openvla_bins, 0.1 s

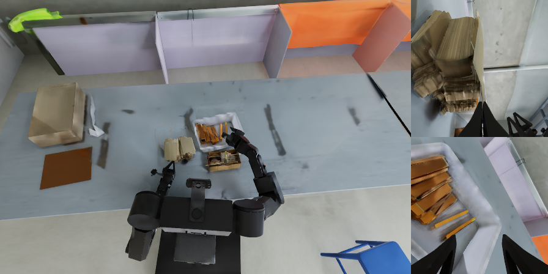R 144 -31 1327, -37 -49 79, 45 -84 -31, 50. L -201 157 1351, 24 -84 49, 6 -49 -87, 0. Camera 1333, 1 -51 -86

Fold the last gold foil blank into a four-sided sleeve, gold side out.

130 128 126 130 122 115 138 128 125 124 131 127 133 0
